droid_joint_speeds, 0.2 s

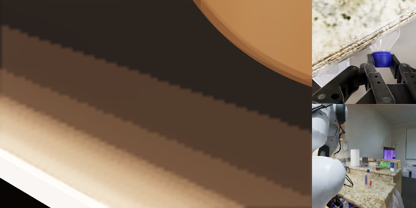R joints 33 19 13 -149 -80 145 -28, 304 232 -68, 40 -30 -87, -51 -86 7, 30. Camera -23 871 741, 40 -67 -63, -86 -51 0

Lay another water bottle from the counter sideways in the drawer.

[0.04, 0.04, -0.06, -0.01, -0.48, 0.03, 0.26, 1.00]
